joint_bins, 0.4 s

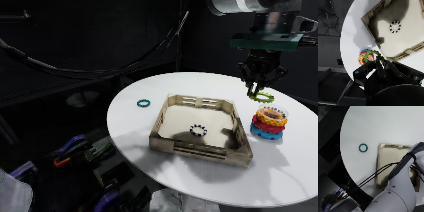R joints -11 36 -6 -89 0 125 -15, 678 -204 150, 1 -4 -100, -1 100 -4, 14. Camera 169 -328 361, 57 64 -52, 75 -66 0

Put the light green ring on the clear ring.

122 151 129 164 129 114 123 0
